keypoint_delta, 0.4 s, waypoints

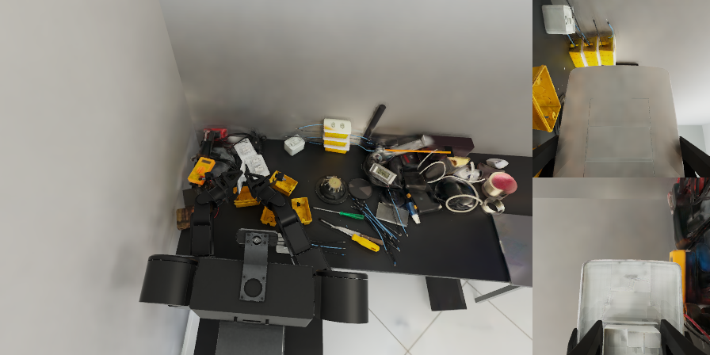R -65 1046 662, -71 -3 70, 1 100 5, 39. L -92 1045 656, 76 -1 64, -1 -100 -1, 80. Camera 1221, 1 85 53, 100 -1 0

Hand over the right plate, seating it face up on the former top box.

R500499500499484499499516500 L499499501501516499501486499
